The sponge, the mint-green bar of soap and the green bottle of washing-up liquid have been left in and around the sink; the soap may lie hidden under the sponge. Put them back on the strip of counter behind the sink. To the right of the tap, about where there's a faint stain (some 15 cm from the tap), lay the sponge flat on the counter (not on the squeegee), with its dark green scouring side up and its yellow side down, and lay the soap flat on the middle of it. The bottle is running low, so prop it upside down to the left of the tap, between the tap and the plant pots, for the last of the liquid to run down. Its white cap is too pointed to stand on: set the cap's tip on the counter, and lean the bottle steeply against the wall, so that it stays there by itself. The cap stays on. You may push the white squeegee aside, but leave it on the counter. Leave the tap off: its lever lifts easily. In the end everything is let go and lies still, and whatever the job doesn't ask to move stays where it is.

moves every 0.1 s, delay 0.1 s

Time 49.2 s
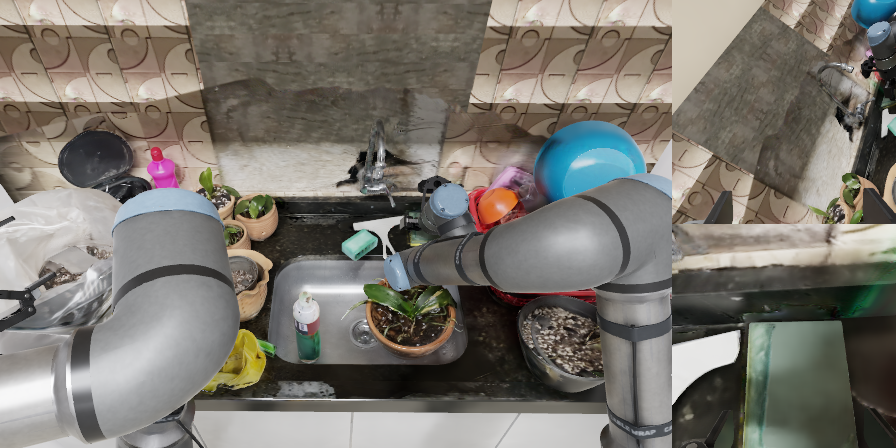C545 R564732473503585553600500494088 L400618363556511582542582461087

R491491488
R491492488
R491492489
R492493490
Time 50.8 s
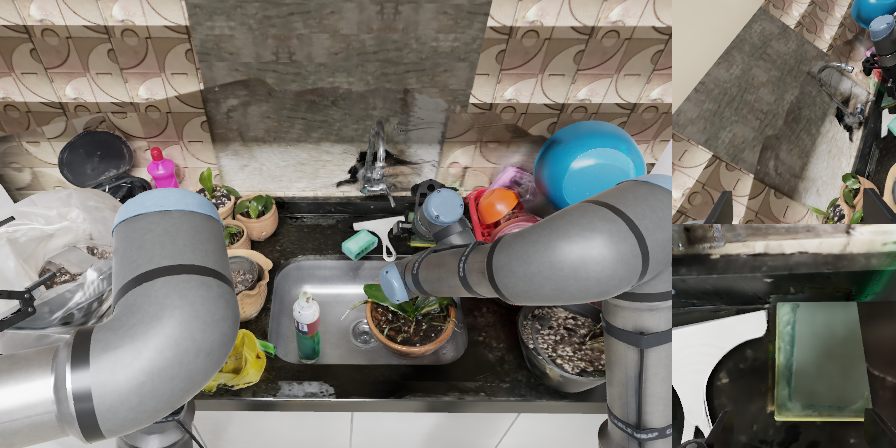C545 R558727466502584553600500496088 L400618363556511582542582461087

R497497497
R498497497
R498497496
R498497496
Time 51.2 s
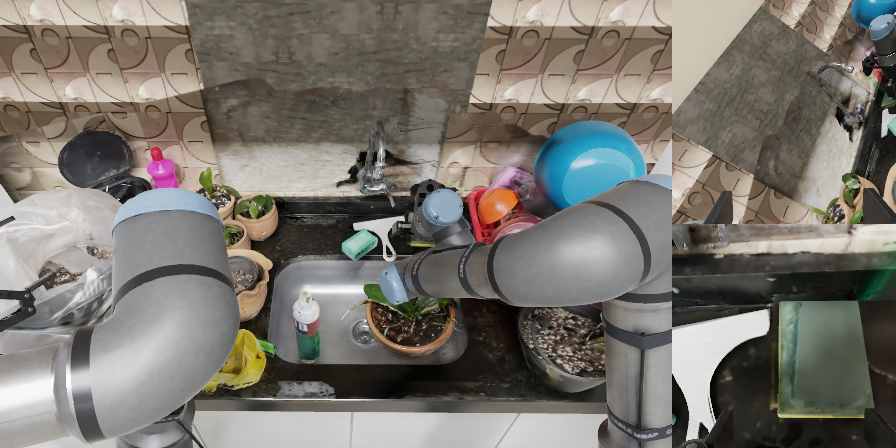C545 R558727465502584554600500496088 L400618363556511582542582461087

R498497496
R497497497
R498497497
R498498498
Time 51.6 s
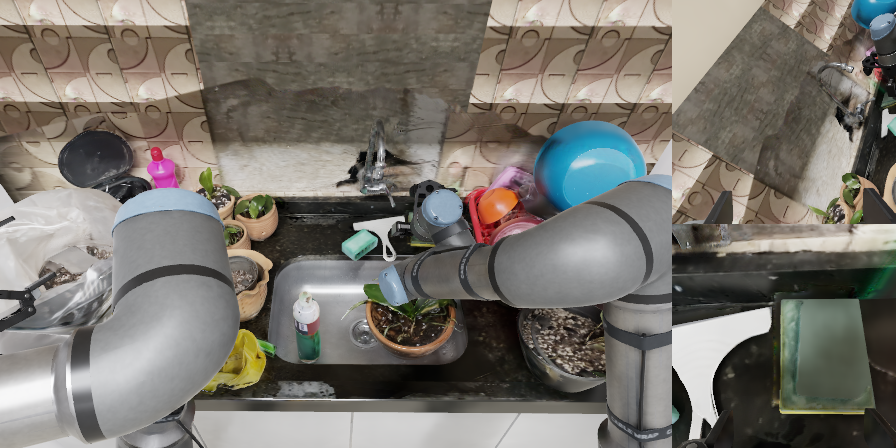C545 R557727464502584554600500496088 L400618363556511582542582461087

R499498498
R499498499
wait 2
R498499499
R494500500501503501500
R487501500500507502500
R479501500500512503500
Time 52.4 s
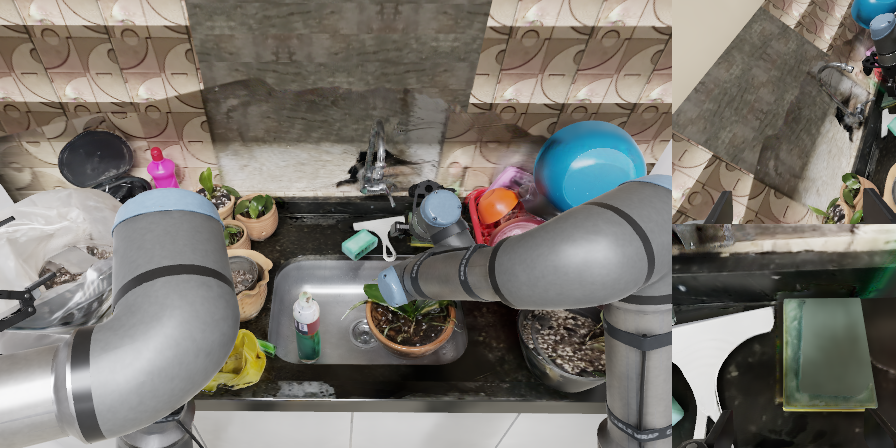C545 R556726464502584554600501495088 L400618363556511582542582461087

R470502500499517503500
R462503500500521504500
R456502499500524504500
R451501497502527505500
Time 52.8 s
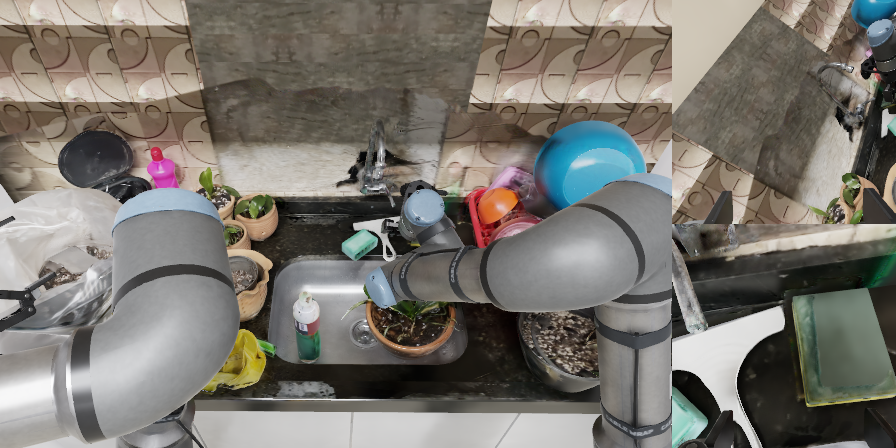C545 R550726463507585553598503482088 L400618363556511582542582461087

R447499496503528505500
R445497494505528505500
R445496493506527504500
R446494492507526504500
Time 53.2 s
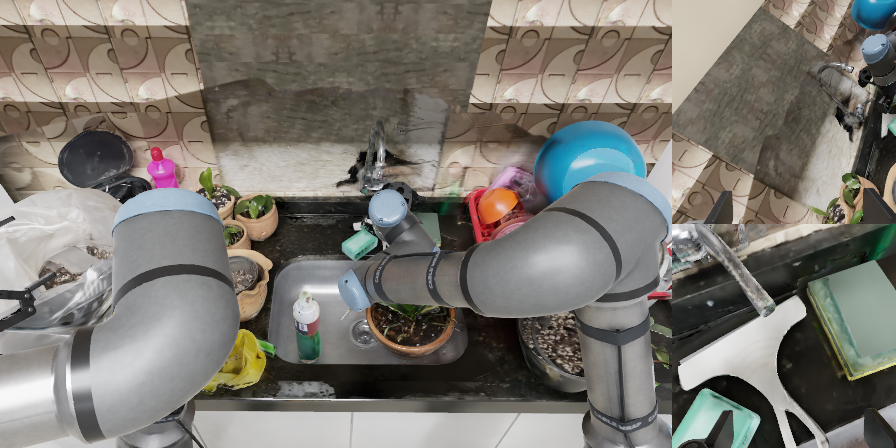C545 R537726462515584552592508460088 L400618363556511582542582461087

R450494492508523504500
R456493492508520503500
R463494493507516503500
R473496495506512502500
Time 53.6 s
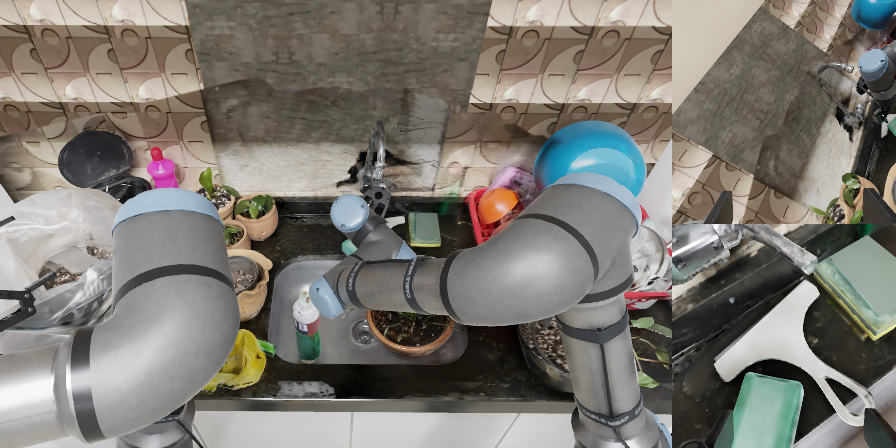C545 R525724460523581553581514444088 L400618363556511582542582461087

R482498497504508501500
R490499498502504501500
R494500499
R497501500
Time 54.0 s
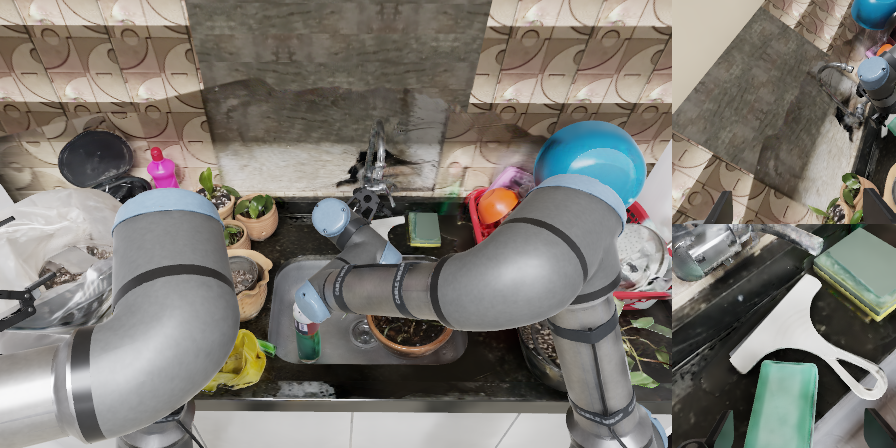C545 R520723459526580555577517438088 L400618363556511582542582461087

R498501500
hold
hold
hold
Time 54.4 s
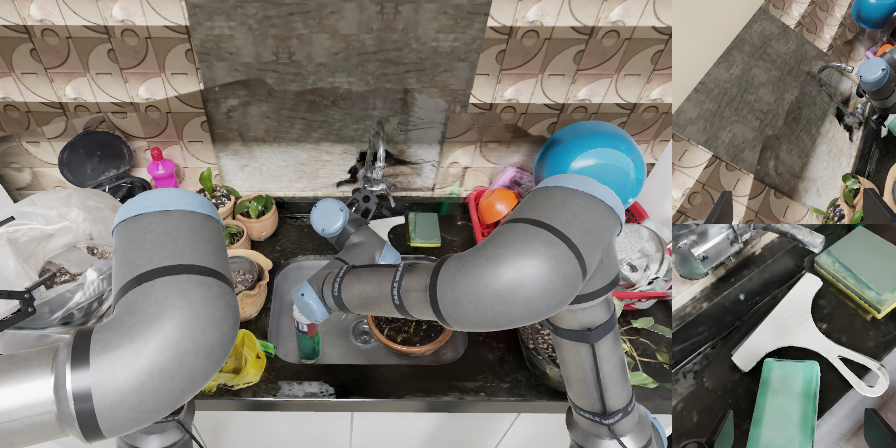C545 R520723459526580555576518438088 L400618363556511582542582461087

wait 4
R500504503499503497496
R500507506497506495500
R499511510495510492485
R498514512493512489485
R498513511493511490487
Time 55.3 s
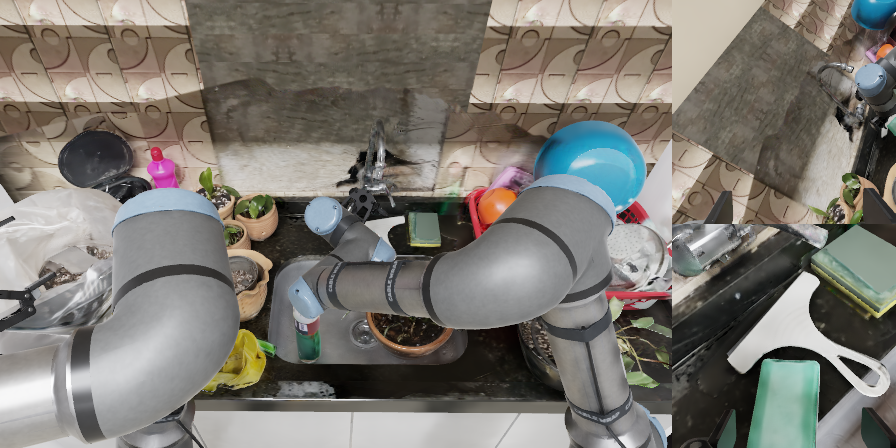C545 R520725460531580551574513434084 L400618363556511582542582461087

R498513510493510490489
R499512509494510491500
R500513508496507494500
R502515507497505496500
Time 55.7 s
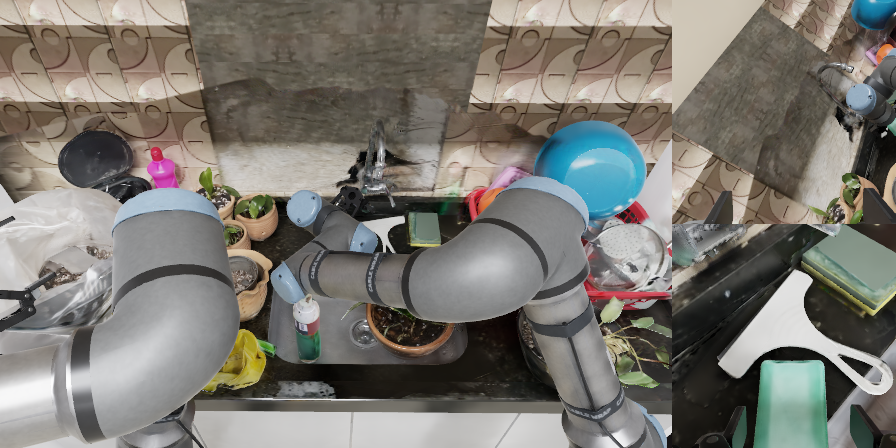C545 R519728462542580544569503428073 L400618363556511582542582461087

R504517506499503498500
R505518505
R505519505
R505519505
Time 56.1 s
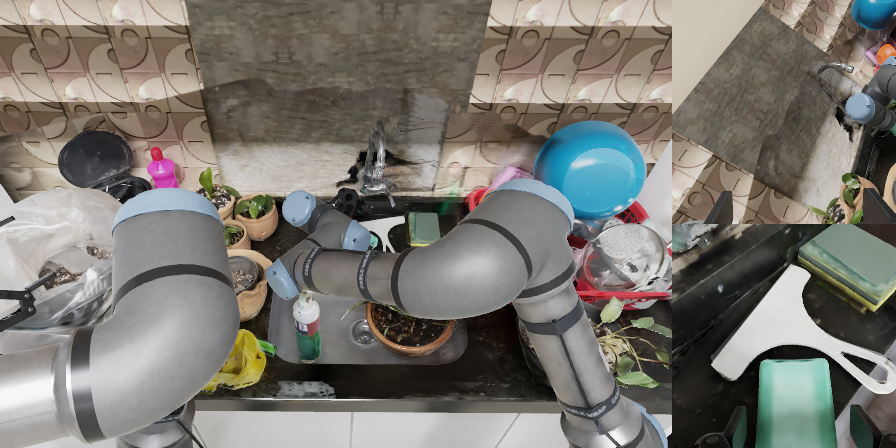C545 R519732464545579541567500426072 L400618363556511582542582461087

R504514504
R503510503
R502506502
R502503501
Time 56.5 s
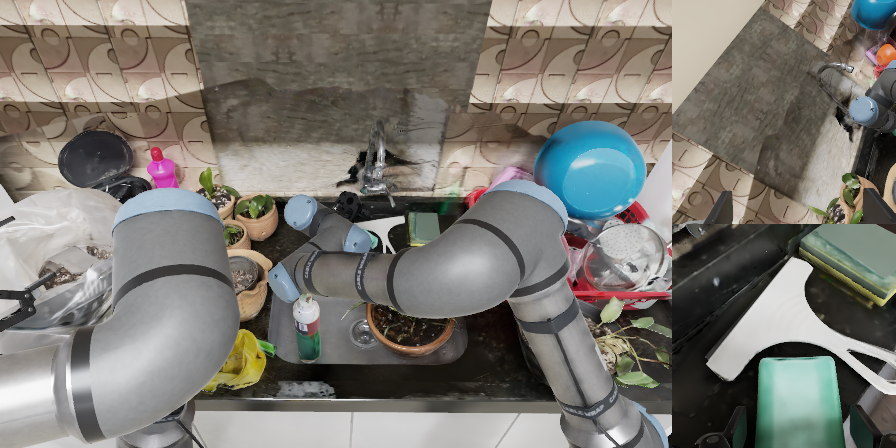C545 R520735465545579541567501425072 L400618363556511582542582461087

R501502501500500499460
R501501500500500500460
R501500500500500500460
hold
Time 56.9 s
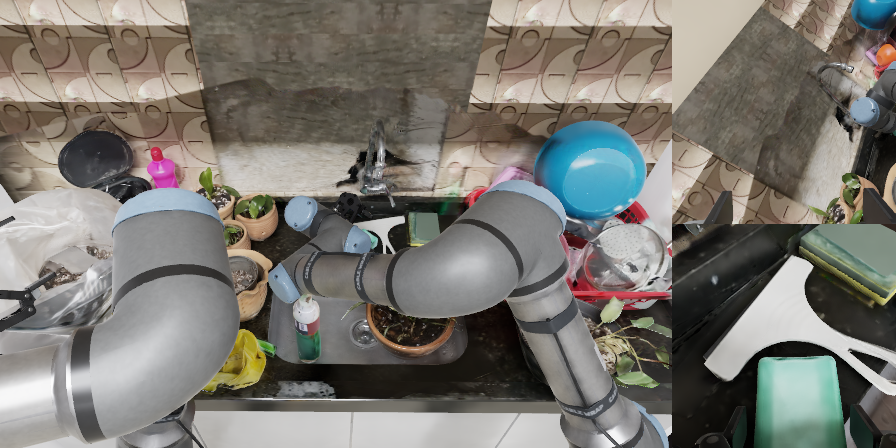C545 R520736465546579541567500425067 L400618363556511582542582461087

R500499500500500500460
R500500500500500500460
R500500500500500500460
R500500500500500500460
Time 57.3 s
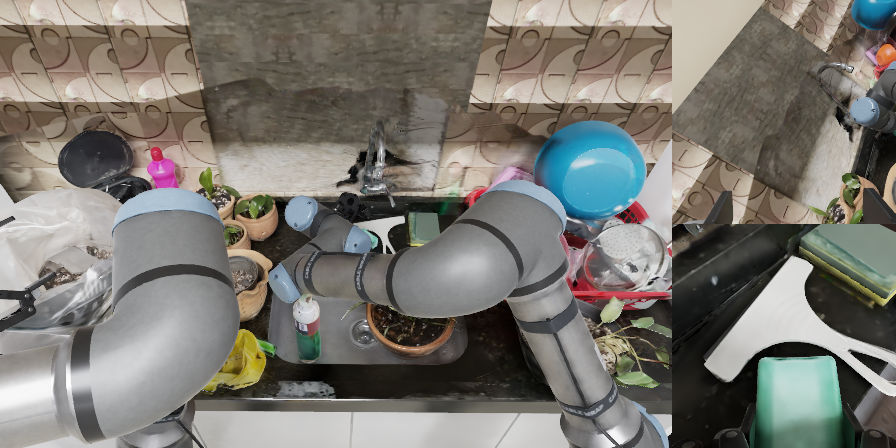C545 R520736465546579541567500425057 L400618363556511582542582461087

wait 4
R500494498
R500488496500499500490
R501483494500498500490
R500479493
R500479490501495501490
R501479488502494502490
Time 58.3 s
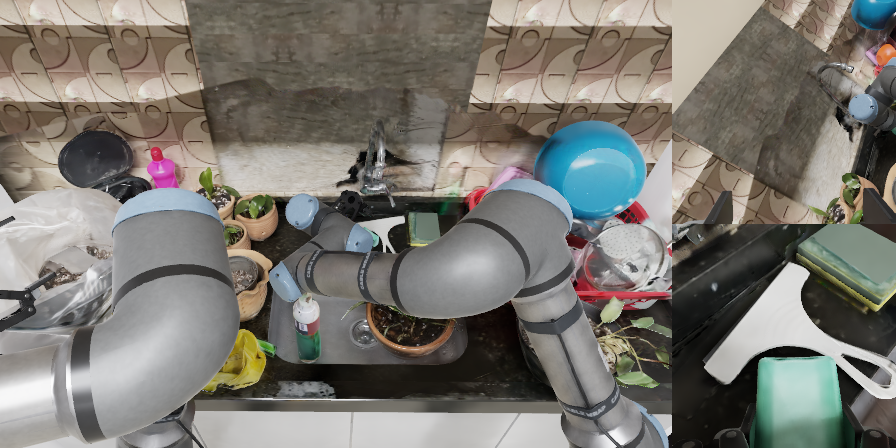C545 R521733464545579541567500426057 L400618363556511582542582461087

R501479487503492502490
R502479486503492502490
R501482488503493502490
R501483487502492502490
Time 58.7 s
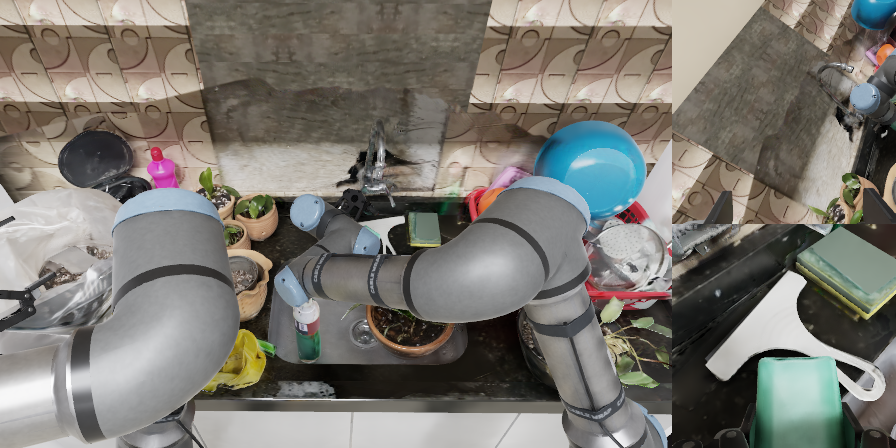C545 R521728461542579545571502430057 L400618363556511582542582461087

R501483486502492502490
R501482486502492502490
R501486489502493502490
R500490492502495501490
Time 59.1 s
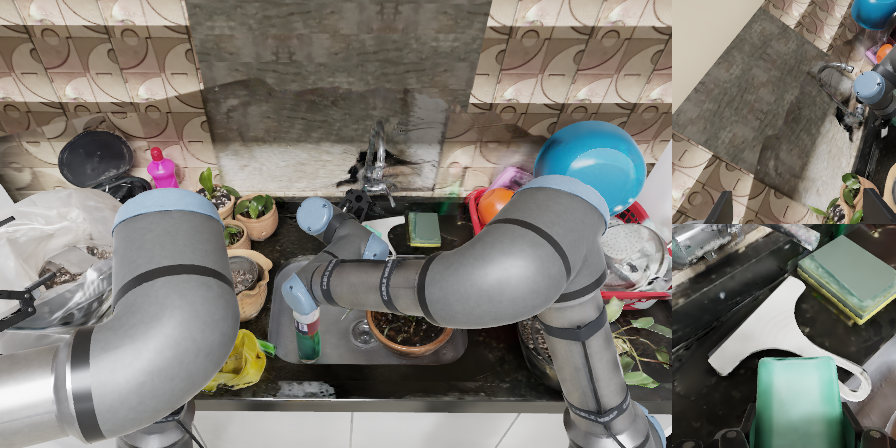C545 R522725458538579549576504435057 L400618363556511582542582461087

R500493495501497501490
R499496498
R499497499
R499498500
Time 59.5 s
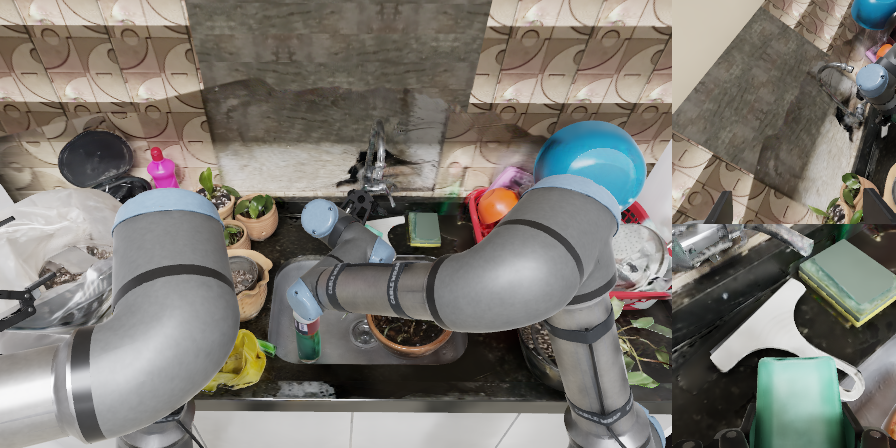C545 R522723456535579551578506437057 L400618363556511582542582461087

R499498500
hold
hold
hold
